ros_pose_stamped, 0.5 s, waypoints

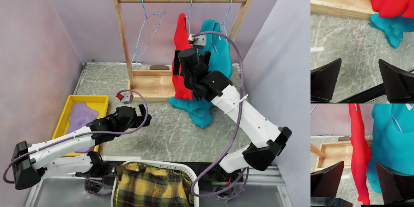R 349 -125 388, 96 -8 -28, -8 -100 1, 78. L 215 85 171, 78 -36 -51, -13 -89 43, 86. Camera -185 -11 884, 56 4 -83, 3 -100 -2
right_pose: {position: {x: 0.3486, y: -0.1249, z: 0.3876}, orientation: {x: 0.800, y: -0.030, z: 0.598, w: 0.027}}
right_gripper: {position: 0.0778}
left_pose: {position: {x: 0.2145, y: 0.0849, z: 0.1706}, orientation: {x: 0.867, y: 0.038, z: 0.442, w: 0.226}}
left_gripper: {position: 0.0864}

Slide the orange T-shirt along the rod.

right_pose: {position: {x: 0.3696, y: -0.1157, z: 0.3881}, orientation: {x: 0.801, y: -0.017, z: 0.598, w: 0.004}}
right_gripper: {position: 0.0242}
left_pose: {position: {x: 0.2146, y: 0.0849, z: 0.1706}, orientation: {x: 0.867, y: 0.038, z: 0.442, w: 0.226}}
